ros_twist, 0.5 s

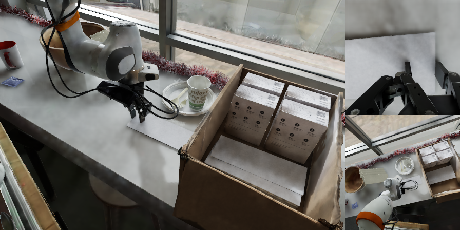R 483 -6 13, 1 -5 -100, -20 98 -5, 40. Camera 134 -542 603, 52 53 -68, 73 -69 2

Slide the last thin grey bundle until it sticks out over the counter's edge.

twist: {linear: {x: 0.024, y: -0.029, z: 0.042}, angular: {x: 0.00, y: 0.01, z: -0.55}}
gripper: {position: 0.040}
